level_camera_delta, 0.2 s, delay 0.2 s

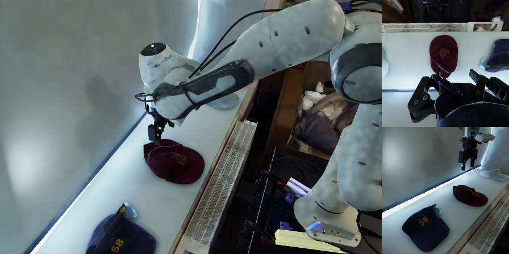R -92 678 567, 2 100 0, -44 0 -90, 87. Camera 905, 0 75 67, 100 0 0

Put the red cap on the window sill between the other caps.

R528485490500500501499
